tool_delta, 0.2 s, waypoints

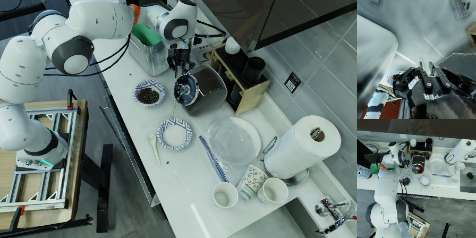R 7 934 720, -9 96 -26, 92 -2 -39, 25. Camera 988, 0 89 46, 100 0 0

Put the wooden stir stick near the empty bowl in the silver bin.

R493493499503504504499
